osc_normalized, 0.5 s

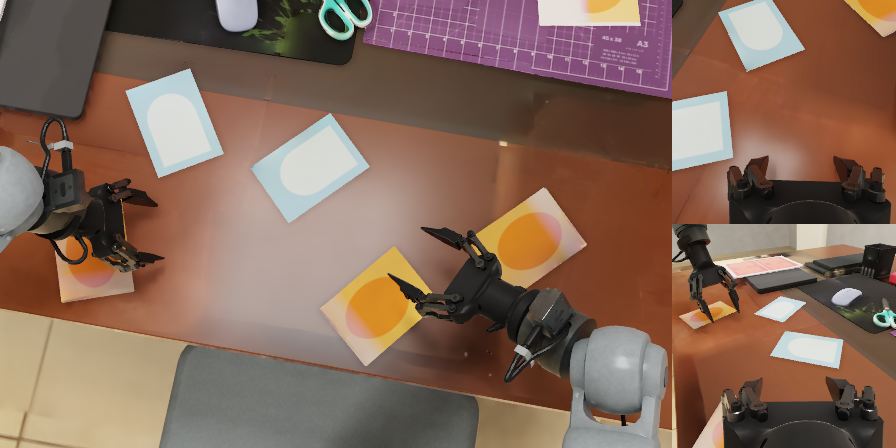R 384 -86 102, 37 79 -49, 91 -43 -1, 74. L 365 252 32, 15 -46 -88, -94 -34 1, 75. Camera 128 -39 1301, 22 4 -97, 19 -98 0

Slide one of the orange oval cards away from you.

[-0.010, -0.034, 0.020, 0.002, 0.000, -0.004, -0.67, -0.103, 0.082, -0.015, 0.059, 0.030, 0.009, -0.67]
